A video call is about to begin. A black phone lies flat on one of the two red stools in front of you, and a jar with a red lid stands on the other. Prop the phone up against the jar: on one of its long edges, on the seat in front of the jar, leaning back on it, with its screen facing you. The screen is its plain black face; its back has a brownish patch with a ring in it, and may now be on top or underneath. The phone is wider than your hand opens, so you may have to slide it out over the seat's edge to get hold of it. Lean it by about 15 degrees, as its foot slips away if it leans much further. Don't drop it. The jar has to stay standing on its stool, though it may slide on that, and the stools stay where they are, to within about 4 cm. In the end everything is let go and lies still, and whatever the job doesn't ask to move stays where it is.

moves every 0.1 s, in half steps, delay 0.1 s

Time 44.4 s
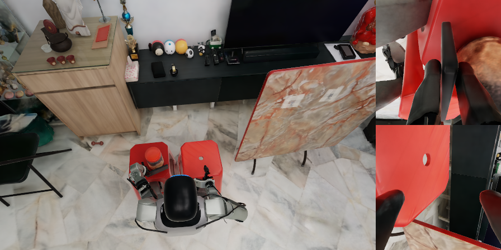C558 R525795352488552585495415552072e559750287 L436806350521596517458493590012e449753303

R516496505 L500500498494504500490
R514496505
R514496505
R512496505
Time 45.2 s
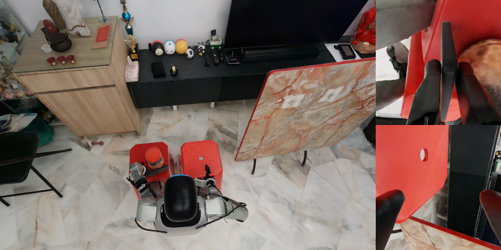C558 R527795353490551585494414551072e560749287 L436806350522596514459496591012e448752304

hold
L500508502496498498490
L500516506490498495490
L500518504490498495490
L502520500489498493490
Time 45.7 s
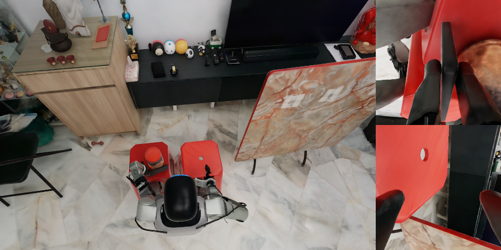C558 R527795353490551585494414551072e560749287 L436807351523597512459499591012e447751306

L504520500489498493490
L502520502488496495490
L506516497492498495490
L505512492494498498514
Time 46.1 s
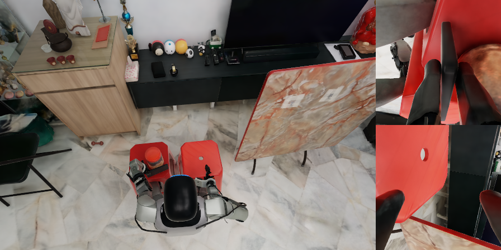C558 R527795353490551585494414551072e560749287 L436810352526596506458505591012e443746310

L502504496
hold
L500502498500498500490
L500502498500498500489
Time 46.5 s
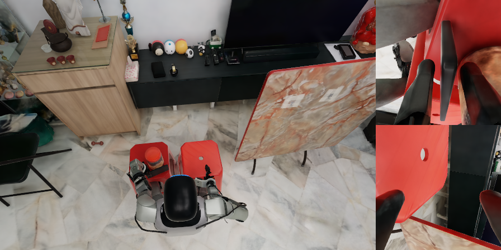C558 R527795353490551585494414551072e560749287 L436810351526596505458507591022e443746311

L500502498500498500494
L502504496
L502504496
L502502498
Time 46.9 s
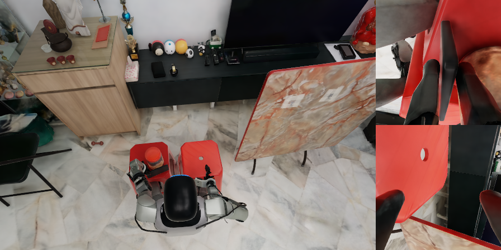C558 R527795353490551585494414551072e560749287 L436810352526596506458506590015e443746311

L498502502502502500506
L495502508506504502506
L495500510508504503500
L491496513510504505500
L491496511508506505500
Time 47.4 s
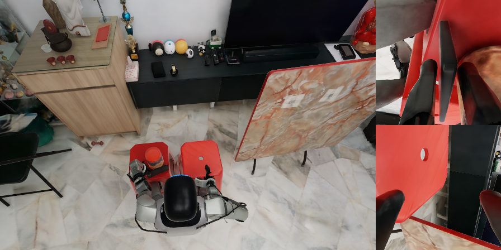C558 R527795353490551585494414551072e560749287 L436811352526596508459504591020e442746311

L493496511508508503500
L493498509506508502500
L493496511508508503506
L495496512508506503506
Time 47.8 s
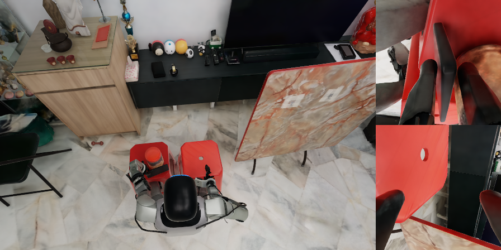C558 R527795353490551585494414551072e560749287 L435811353525596510462500592021e442746311

L493496509508506505500
L491496509506506504500
L491496509506506504500
L496498506504506502500
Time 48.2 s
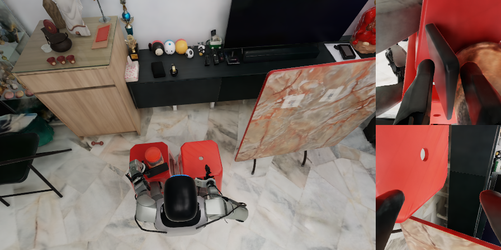C558 R527795353490551585494414551072e560749287 L434810355524596513465496594025e441745311

L495496508506504502500
L493496507506506502500
L493496509508506503500
L495498508508506503500
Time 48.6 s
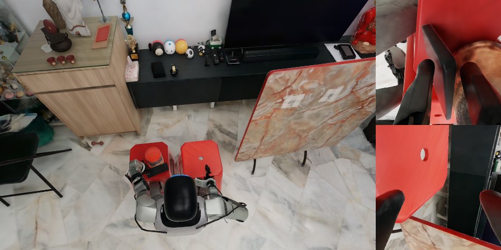C558 R527795353490551585494414551072e560749287 L434810356523596515467493594025e441745311

L495496510508506503500
L493496509506504502500
L498498506
L498498504
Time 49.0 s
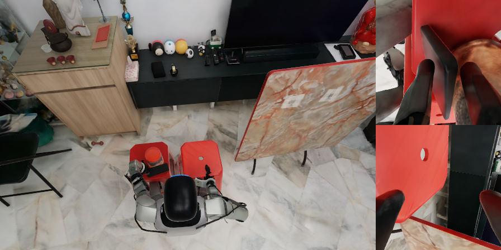C558 R527795353490551585494414551072e560749287 L433810356523596517470490595025e440745311

L498496506
L498496504
L498496504
L498496504
hold
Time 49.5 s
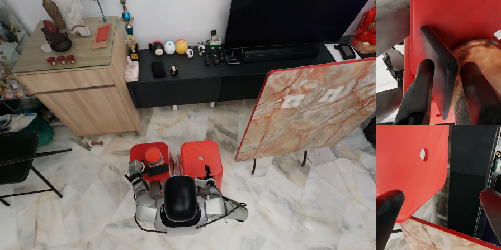C558 R527795353490551585494414551072e560749287 L433810357522596518471489595025e440745311

hold
L496488500506502502507
L494476500510502505507
L494474501510502503500
L494470503512502503500
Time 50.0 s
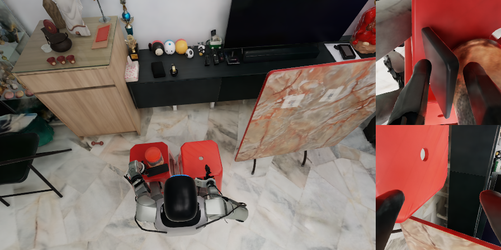C558 R527795353490551585494414551072e560749287 L432808356520596520473486595031e442748308

L494470500512502503500
L494476500510502503500
L498476496514504503514
L503478486518506505514
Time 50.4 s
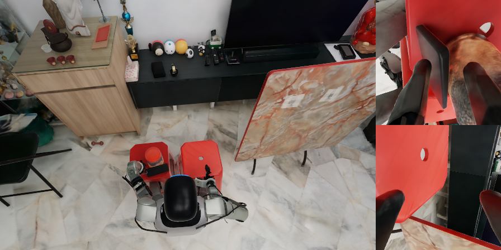C558 R527795353490551585494414551072e560749287 L431804357518595525475480595031e444750305

L501478488518504505507
L499470492519504508514e528518478
L501470488521506508514e530516478
L497478484517504507508
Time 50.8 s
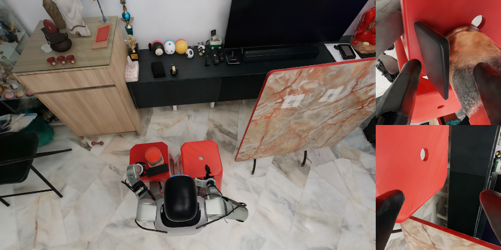C558 R527795353490551585494414551072e560749287 L432799355517592535479469592054e447754300

L491488489509502507500
L498496496
L504502496
L504504496
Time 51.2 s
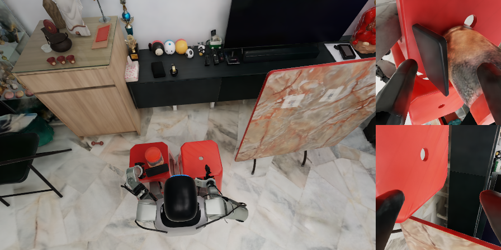C558 R527795353490551585494414551072e560749287 L431797353513591540481462591058e450755298

L504504496
L504504494
L504502496
hold
hold
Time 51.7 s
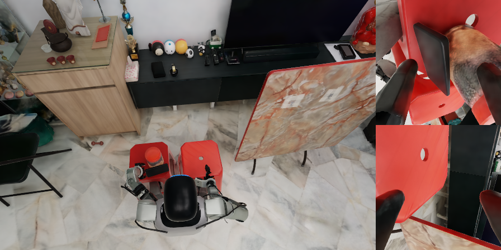C558 R527795353490551585494414551072e560749287 L431797353514590540481462591058e450756297

hold
L493500491506502502500
L483498485512504505500
L475492482516506505500
L473488486517506507500
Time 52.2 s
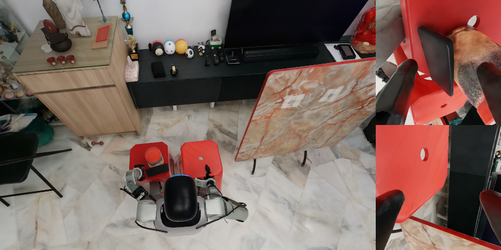C558 R527795353490551585494414551072e560749287 L430798350514589543483460590058e450756295

L481490490514504505500
L483492491514502505500e504502494
L481492490514502505500e504502496
L475494484511502507500
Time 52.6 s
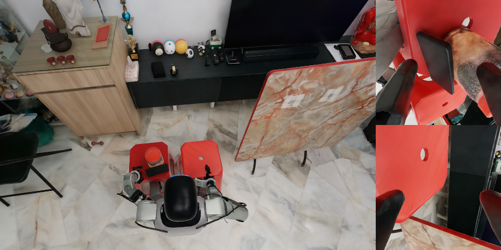C558 R527795353490551585494414551072e560749287 L427796349513586550487452586058e449757292

L477496484509502507500
L479494488509502507500
L483494491512502505500
L485494493510502505500
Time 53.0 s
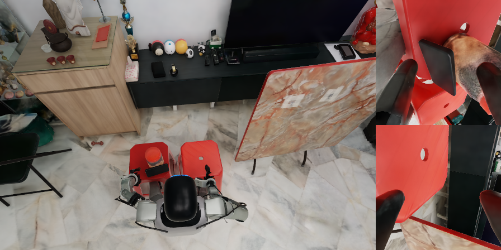C558 R527795353490551585494414551072e560749287 L424796346511583554490447584058e448758290

L487494493508502503500e501500506
L487494493508502503500e503498510
L487500489
L489504485502500502500
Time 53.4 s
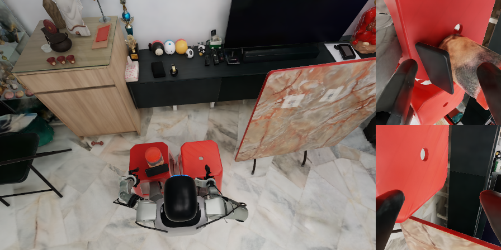C558 R527795353490551585494414551072e560749287 L423795346510580559492442581058e448758290

L491502491504500502500
L489500491504500504500
L489498493504500502500
L489500491504500502500e499498510
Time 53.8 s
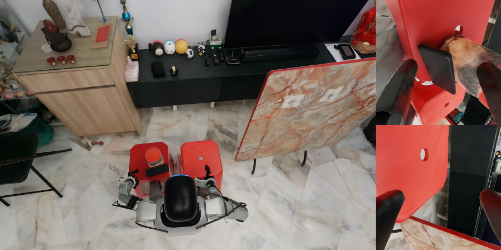C558 R527795353490551585494414551072e560749287 L422795344510579560493440580058e448758289

L489498493e501498512
L491502491502500502500
L493504489502502502500
L491502491
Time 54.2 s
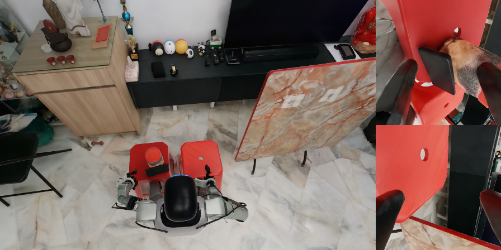C558 R527795353490551585494414551072e560749287 L420795343509578562494438578058e448758290

L491500491
L491500493502500502500
L491498493504500502500
L491498493
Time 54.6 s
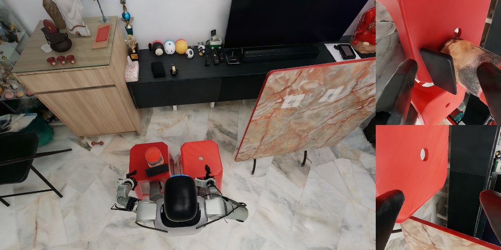C558 R527795353490551585494414551072e560749287 L419794342509577563495437577058e447758289

L493500493502500502500
L494500496
L494500496
L492500495
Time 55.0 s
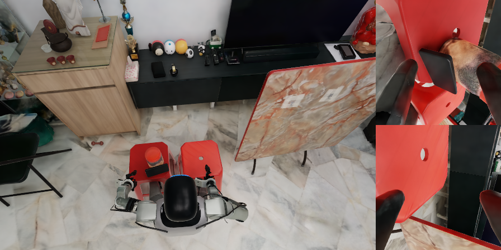C558 R527795353490551585494414551072e560749287 L419794342509576564497436576058e447758288

L494502496
L496502498
hold
hold
